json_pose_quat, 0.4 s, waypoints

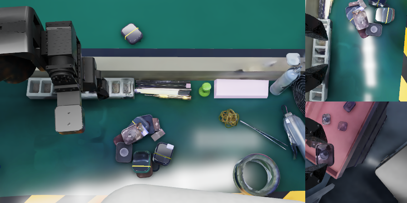R 165 -416 -124, 13 -15 -98, 66 75 -3, 45. L 316 275 118, -3 2 -100, -42 91 3, 52. Camera 141 47 864, 28 10 -95, 34 -94 0
{"right": {"position": [0.165, -0.416, -0.124], "rotation": [0.085, 0.349, 0.932, -0.047], "gripper": 0.045}, "left": {"position": [0.316, 0.275, 0.118], "rotation": [0.012, 0.213, -0.977, -0.011], "gripper": 0.052}}

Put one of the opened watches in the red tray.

{"right": {"position": [0.164, -0.470, -0.224], "rotation": [0.113, 0.419, 0.899, -0.066], "gripper": 0.034}, "left": {"position": [0.316, 0.158, 0.098], "rotation": [0.089, 0.359, -0.914, -0.166], "gripper": 0.034}}
